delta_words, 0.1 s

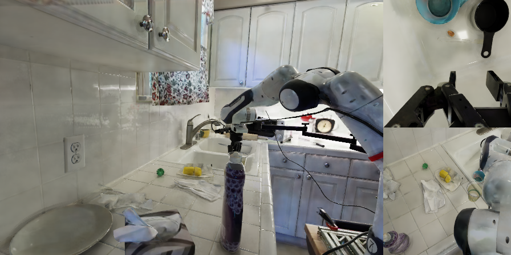R 259 352 1106, -3 100 1, 62 1 79, 40. Camera 575, 1 16 99, 100 -3 0

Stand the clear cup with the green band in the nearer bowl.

R right 10 up 56 near 60 tipnear 5 ccw 3 tipleft 1 open 1
